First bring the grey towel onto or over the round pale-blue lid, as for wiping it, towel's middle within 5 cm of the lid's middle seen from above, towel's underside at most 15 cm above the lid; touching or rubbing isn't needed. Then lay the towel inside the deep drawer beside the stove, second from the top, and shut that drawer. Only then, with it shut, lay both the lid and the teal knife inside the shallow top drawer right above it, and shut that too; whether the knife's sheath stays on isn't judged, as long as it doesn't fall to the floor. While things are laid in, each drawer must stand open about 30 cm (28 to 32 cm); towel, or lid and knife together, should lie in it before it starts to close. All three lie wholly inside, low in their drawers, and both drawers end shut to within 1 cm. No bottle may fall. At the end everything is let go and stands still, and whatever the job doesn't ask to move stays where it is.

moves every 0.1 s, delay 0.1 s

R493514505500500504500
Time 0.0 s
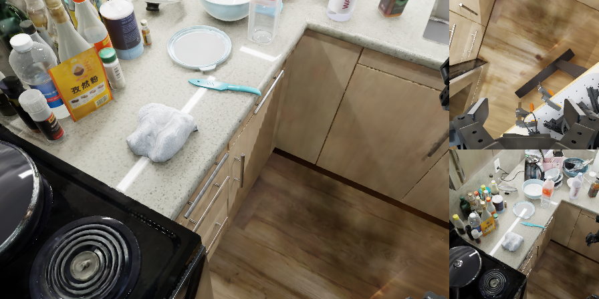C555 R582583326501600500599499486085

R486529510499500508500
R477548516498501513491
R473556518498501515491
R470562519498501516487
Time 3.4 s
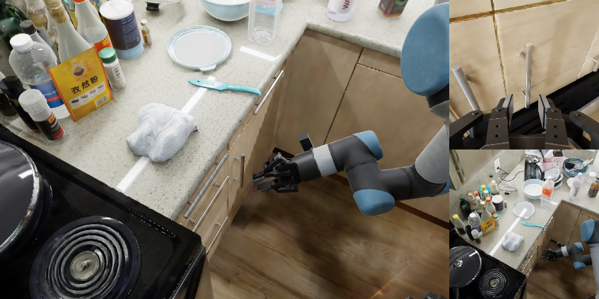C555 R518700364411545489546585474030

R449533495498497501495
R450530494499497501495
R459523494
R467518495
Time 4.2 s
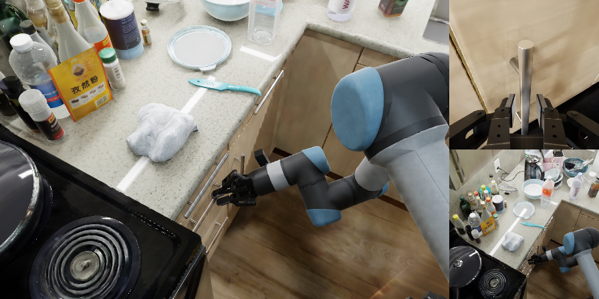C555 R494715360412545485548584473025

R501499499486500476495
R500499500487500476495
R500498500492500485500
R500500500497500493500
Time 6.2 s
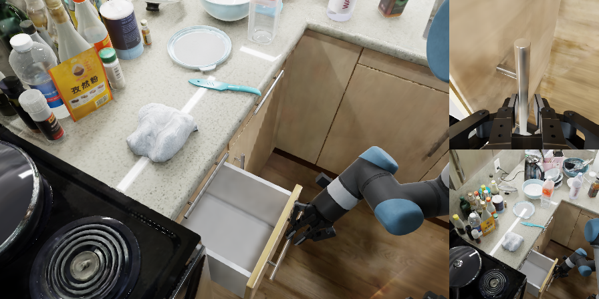C555 R549713329443575467579541455020

R535499482
R526499487
R513499495
R506499499
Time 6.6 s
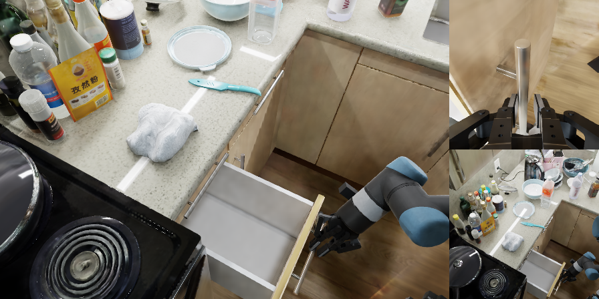C555 R559713323444576467580540456020

R502499502
R501500502
R501500502
hold
R508486506
R515473510
R506452513501502497500
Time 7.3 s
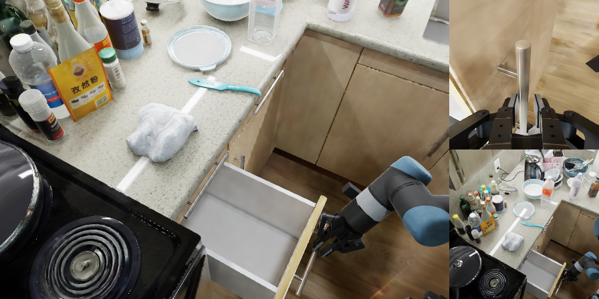C555 R562709325444576467580540456020

R492442512502504494500
R477434511503505491508
R473434509503505491508
R470433508503505491513
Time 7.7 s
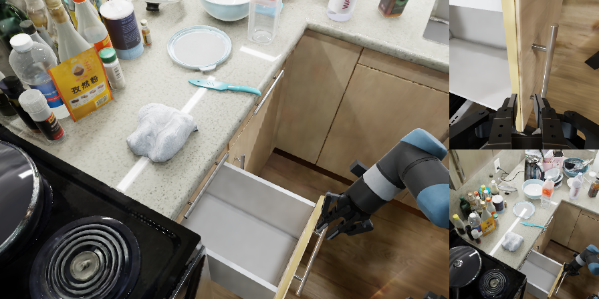C555 R557687329449582473581534453028

R470433508503505491506
R469434510503505491511
R468434510503505491506
R463437512503505491511
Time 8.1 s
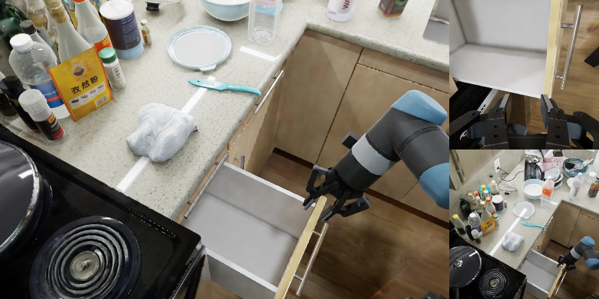C555 R546664332457588479581527448040

R459439514503505491506
R453446518503505491511
R449450520503505491506
R444459523503505490511
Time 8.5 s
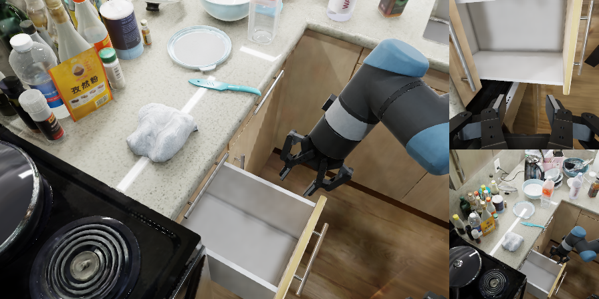C555 R530643337466593485580520444051

R440464525503505490506
R437475527503505491511
R435480528503505491506
R434489529503505491511
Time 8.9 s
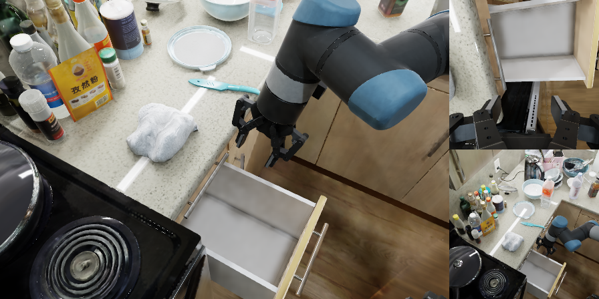C555 R508633347477597491579513440063

R433493530502505490506
R433497531502505491511
R433497530502505491506
R433497530503505491511
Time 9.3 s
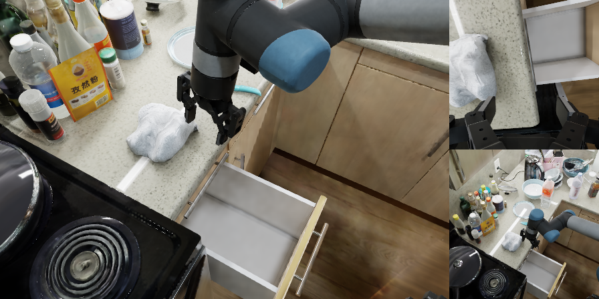C555 R485629358487599495576507435074

R433497530503505490506
R439498528503505491510
R444499524502504492505
R466501513501502495500
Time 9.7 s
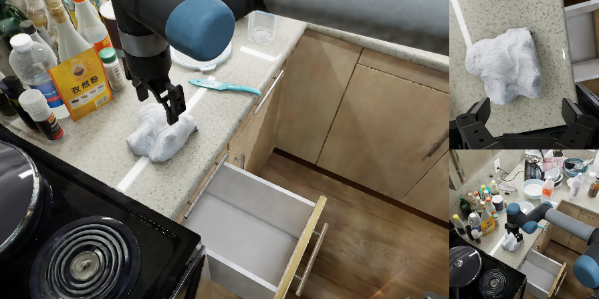C555 R463628368498600500572501430085

R484502505
R499503498
R498502498
R498502498
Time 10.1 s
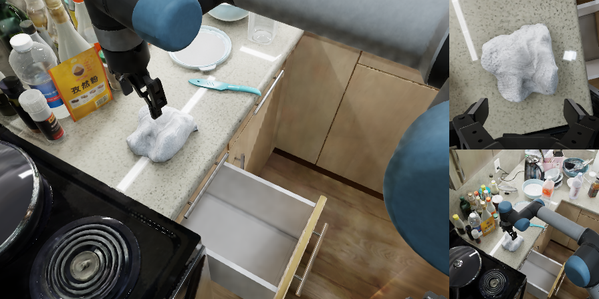C555 R459628370500600500572500430085

R499502499
hold
hold
R501505502500510500500
R501508503500519500500
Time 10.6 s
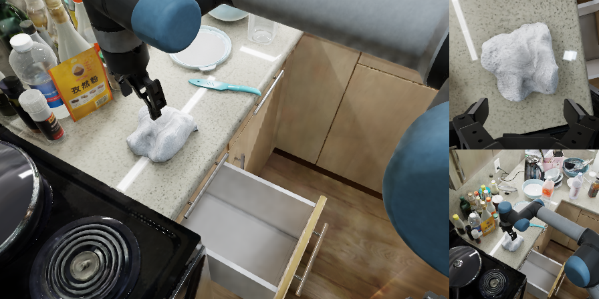C555 R458628369500600500570500429085

R502512505500529500500
R503514507500532500500
R505516508500535500500
R505516508500535500500
